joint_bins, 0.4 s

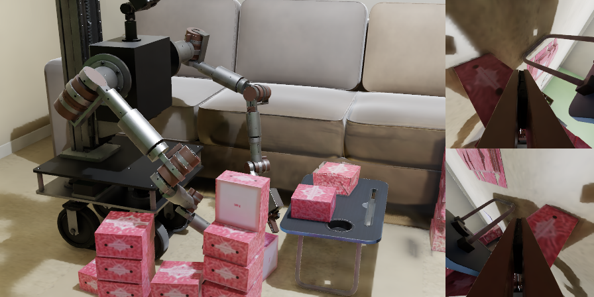R joints -43 78 -21 -73 -14 55 -136, 463 -167 134, 72 30 -62, -68 14 -72, 0. L joints 16 92 79 -62 33 37 70, 511 47 141, 56 -55 -62, 67 -14 73, 0. Camera 944 -1739 1142, -32 88 -34, 94 34 0

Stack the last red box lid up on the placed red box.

122 132 129 143 121 120 133 0 139 130 128 148 134 121 120 0
